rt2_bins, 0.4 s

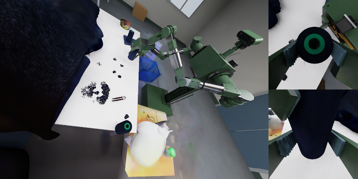R 785 2 90, 45 86 -25, 88 -47 -1, 60. L 786 6 144, 27 -46 -85, -87 -49 -1, 57. Base. Camera 939 654 495, -35 -55 -76, -90 -4 44

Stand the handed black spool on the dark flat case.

0 128 128 128 128 128 128 199 128 128 128 128 128 128 28 128 128 128
